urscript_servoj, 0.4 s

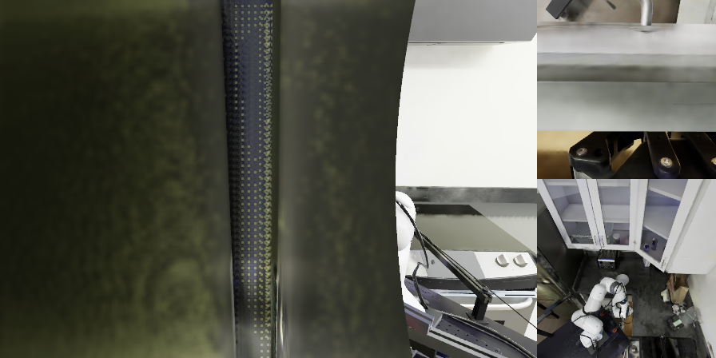R joints 21 57 -28 -141 -35 206 83, 402 -58 -136, 12 -12 -98, 70 71 0, 13. Camera -346 808 785, 69 -64 -34, -68 -74 0
servoj([0.3727, 0.9974, -0.4927, -2.4537, -0.6119, 3.5897, 1.4423])
rq_move(219)

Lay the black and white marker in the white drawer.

servoj([0.3707, 1.0313, -0.4933, -2.4383, -0.5880, 3.6140, 1.4365])
rq_move(175)
